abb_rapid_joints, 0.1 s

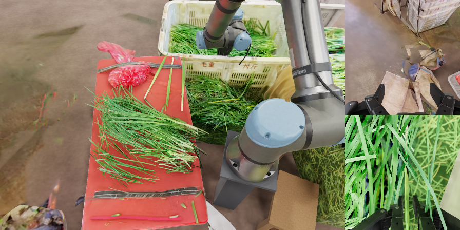R joints -155 -149 -96 -24 91 -272, 152 -981 188, 0 1 -100, -45 89 1, 21. L joints -47 -53 -110 -86 72 41, 369 411 854, 49 -1 -87, -2 -100 -1, 87. Camera 150 -2 1120, 15 -54 -83, -96 -27 1
T_ROB_R: MoveAbsJ [-154.7,-149.2,-96.5,-23.9,91.4,-271.7], vmax, fine, tool0;
T_ROB_R: g_MoveTo 21.5;
T_ROB_L: MoveAbsJ [-46.6,-52.9,-109.6,-86.2,71.9,41.0], vmax, fine, tool0;
T_ROB_L: g_MoveTo 87.3;

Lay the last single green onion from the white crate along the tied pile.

T_ROB_R: MoveAbsJ [-154.6,-149.4,-96.3,-23.8,91.4,-271.6], vmax, fine, tool0;
T_ROB_R: g_MoveTo 20.9;
